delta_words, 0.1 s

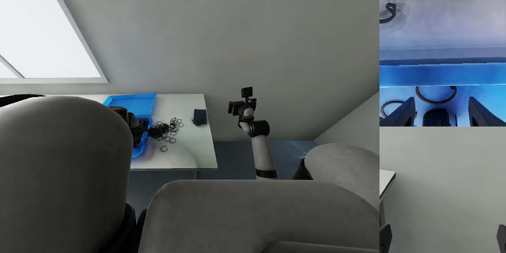R 271 329 527, 1 11 99, 99 -16 1, 89. L -277 451 330, -16 99 -1, 3 -1 -100, 44. Base. Camera 478, 0 71 71, 100 1 0

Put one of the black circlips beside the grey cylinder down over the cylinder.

R tipaway 0 L right 1 away 3 tipaway 0 open 1 B500500500
